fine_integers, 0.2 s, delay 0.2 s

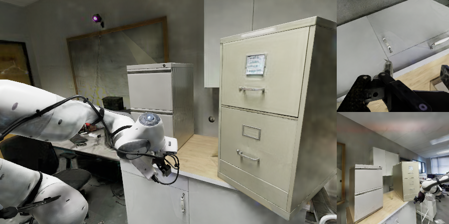R 390 -113 185, 44 27 -86, 16 92 37, 75. Camera -173 -553 627, 81 54 -23, 54 -84 -5
38976,-11295,18495,3357,26599,4632,7498

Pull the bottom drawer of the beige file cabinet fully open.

41305,-18493,19575,5164,24848,6870,7030
